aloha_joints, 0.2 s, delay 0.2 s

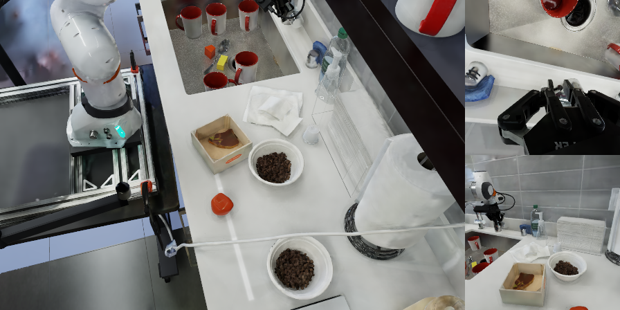R joints 19 28 6 -115 -7 160 13, 610 287 92, 24 11 -96, -28 96 4, 24. Camera 181 -791 942, 12 53 -84, 97 -22 0
[0.325, 0.492, 0.111, -2.015, -0.118, 2.788, 0.220, 0.28]

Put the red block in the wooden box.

[0.326, 0.488, 0.112, -2.015, -0.122, 2.777, 0.229, 0.27]
